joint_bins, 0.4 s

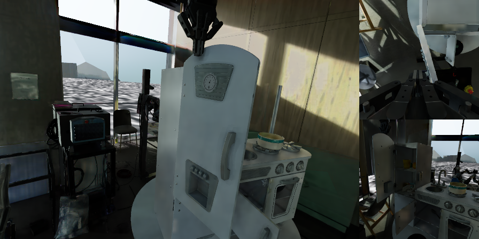R joints -175 -83 72 -78 -90 19, 520 178 870, -1 0 -100, -25 -97 0, 1. Camera 143 510 780, 78 -59 -21, -59 -80 8

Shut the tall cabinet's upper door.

121 124 132 127 128 121 1
